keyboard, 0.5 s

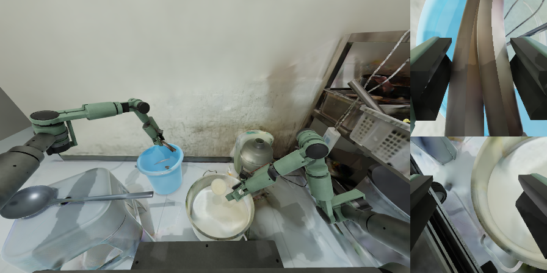R 103 512 312, -61 79 10, 54 32 78, 53. L -312 564 734, 16 95 27, -5 28 -96, 37. Base. Camera 1013, -1 58 81, 100 2 0

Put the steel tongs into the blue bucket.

L> a65 r15 w32 i4 q3 j4 x37 B 0 0 0.2
